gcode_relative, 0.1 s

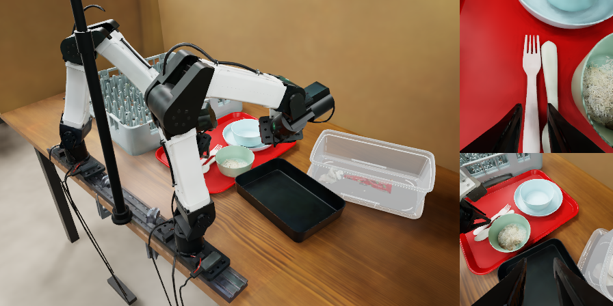R 323 -231 184, 44 59 -68, 80 -61 -1, 32. L 276 -9 41, 52 4 -85, 16 -99 5, 29. Camera -364 -705 711, 60 55 -58, 67 -74 0

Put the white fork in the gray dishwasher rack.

T1 G91 G1 X0.0 Y0.0 Z0.0 A0.0 B0.0 C0.0 S31.6
T2 G91 G1 X-0.9 Y0.7 Z-3.1 A0.3 B0.4 C0.0 S28.2
